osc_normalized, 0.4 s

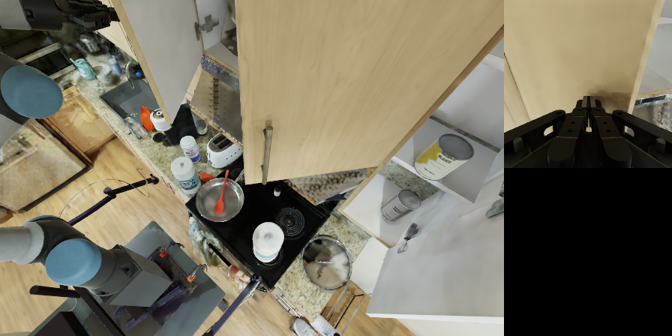R 460 110 1192, 90 -28 -34, -30 -95 -1, 1. Camera 228 -460 1444, 40 34 -85, 64 -76 0

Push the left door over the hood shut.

[0.110, -0.099, -0.002, -0.009, 0.002, 0.008, 1.00]
